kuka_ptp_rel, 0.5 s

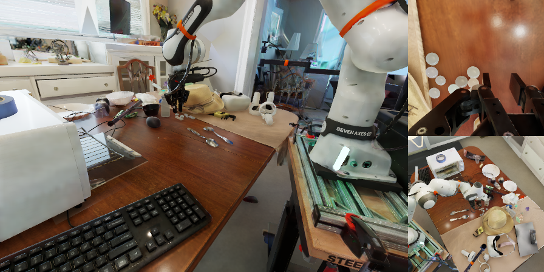R joints -4 40 -15 -100 11 139 3, 633 -197 63, -2 -3 -100, 44 90 -4, 30. Camera 248 651 356, 25 -87 -42, -95 -31 8

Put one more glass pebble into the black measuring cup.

PTP_REL {A1 -1.30, A2 -0.09, A3 -0.13, A4 -1.15, A5 2.20, A6 0.21, A7 2.72}
GRIP(29.9)
